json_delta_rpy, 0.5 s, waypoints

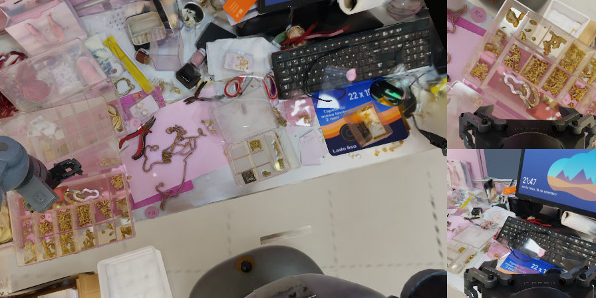R 295 -461 255, 76 29 -58, 36 -93 1, 103. L 476 356 77, 0 -3 -100, -41 91 -2, 103. Camera 187 58 1074, 24 -9 -97, -37 -93 0

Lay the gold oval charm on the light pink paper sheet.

{"left": {"position": {"x": 1.3, "y": 5.8, "z": 0.0}, "rotation": {"roll": 1.4, "pitch": 0.1, "yaw": -1.0}, "grip": 0.97}}
